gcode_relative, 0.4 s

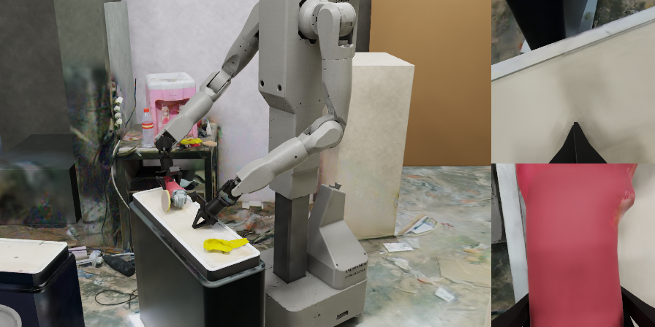R 474 -286 714, 1 33 -94, 99 -10 -2, 59. L 536 59 694, 65 -31 -69, -43 -90 0, 0. Base. Camera 1284 1547 1559, -52 -78 -34, -83 55 0

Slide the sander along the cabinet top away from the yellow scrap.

T1 G91 G1 X8.6 Y-20.0 Z0.0 A0.3 B-0.1 C2.2 S18.2
